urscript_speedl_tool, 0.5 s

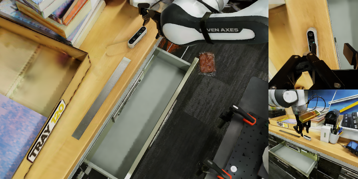R 56 876 577, -14 98 11, 69 18 -70, 50. Camera 1300, 0 92 39, 100 0 0

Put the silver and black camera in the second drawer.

speedl(in_tool([0.001, -0.025, 0.009, -0.01, -0.07, -0.04]), a=5)
rq_move(105)
